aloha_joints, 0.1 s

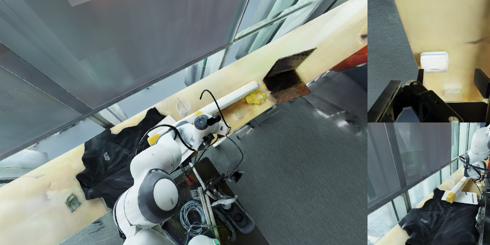R joints 16 71 -49 -110 62 162 32, 451 -447 77, -6 -49 -87, 99 -13 1, 70. Camera 336 -93 986, 27 -18 -94, -51 -86 2
[0.277, 1.237, -0.848, -1.921, 1.074, 2.831, 0.566, 0.78]

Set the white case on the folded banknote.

[0.283, 1.276, -0.841, -1.908, 1.072, 2.848, 0.585, 0.78]
